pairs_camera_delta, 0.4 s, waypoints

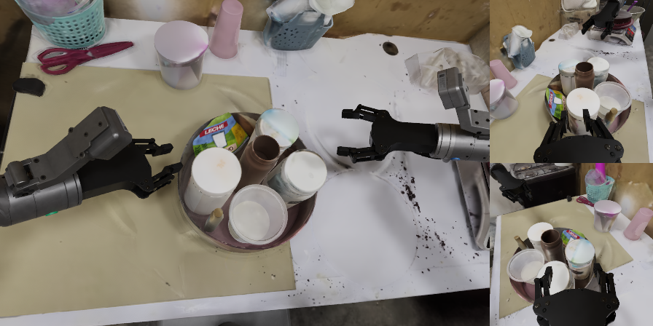R 178 -55 564, -95 -11 30, 23 -87 43, 71. L -115 -7 493, 71 -22 67, 49 84 -24, 27. Camera 695, 21 -37 -90

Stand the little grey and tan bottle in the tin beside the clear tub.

done
